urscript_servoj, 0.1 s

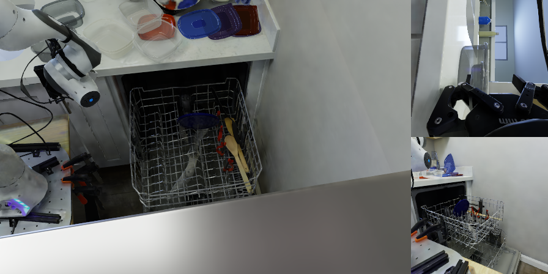R joints 5 2 36 -157 106 102 -69, 164 453 79, -37 92 -9, -3 9 100, 88. Camera 481 -606 903, 14 54 -83, 97 -25 0
servoj([0.0829, 0.0313, 0.6268, -2.7401, 1.8466, 1.7887, -1.2126])
rq_move(0)

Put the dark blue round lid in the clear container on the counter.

servoj([0.0400, -0.0833, 0.5552, -2.7892, 1.7432, 1.6998, -1.1445])
